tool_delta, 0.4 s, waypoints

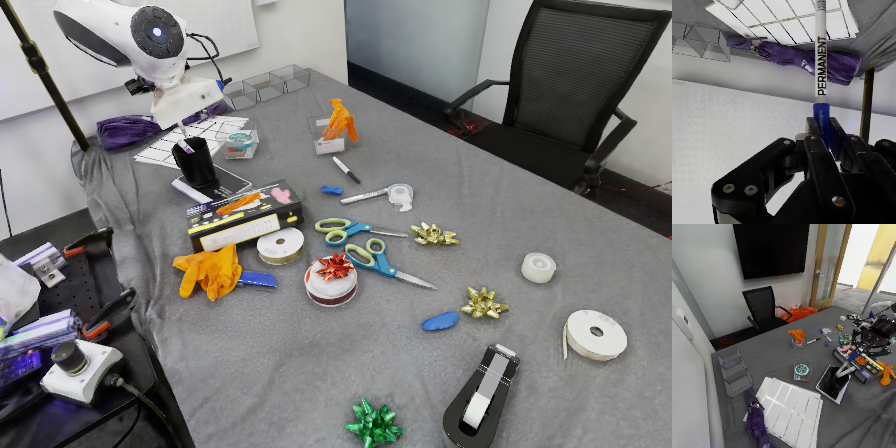R -414 315 850, -43 49 75, -81 15 -57, 15. Camera 590, -5 66 75, 100 7 0

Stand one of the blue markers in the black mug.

R538503523499501500486
